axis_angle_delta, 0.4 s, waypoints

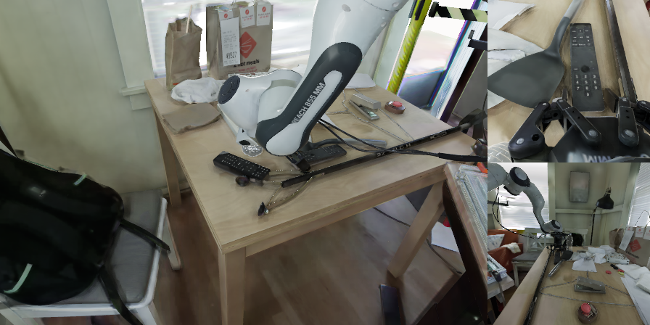R 476 -228 13, -49 -41 -77, -64 77 0, 64. Camera 476 466 557, 18 -75 -63, -97 -25 2

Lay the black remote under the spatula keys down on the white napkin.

position: 0.0 0.0 0.4; rotation: -0.42 -0.08 0.90 0.3; gripper: 6.3
